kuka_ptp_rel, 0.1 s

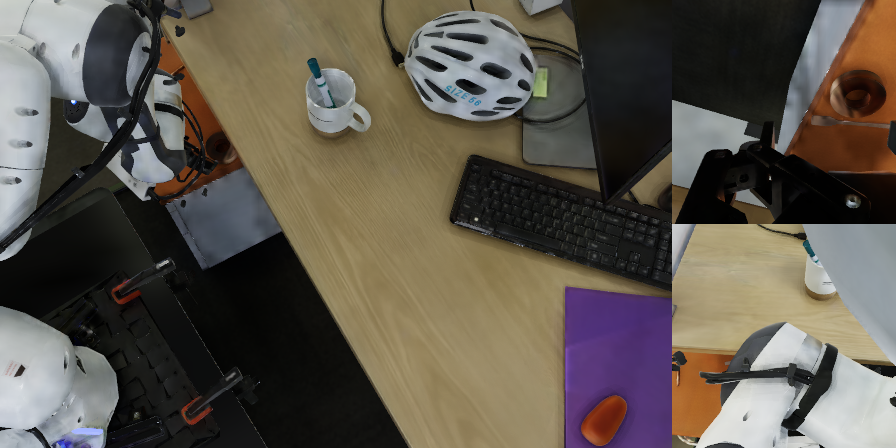R joints 39 63 6 -108 -109 155 135, 380 358 -71, 43 -6 -90, -17 97 -14, 88. Camera 235 -329 1167, 21 30 -93, 82 -57 0

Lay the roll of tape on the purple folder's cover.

PTP_REL {A1 0.00, A2 0.85, A3 0.12, A4 1.02, A5 0.14, A6 -0.11, A7 0.19}
GRIP(88.0)
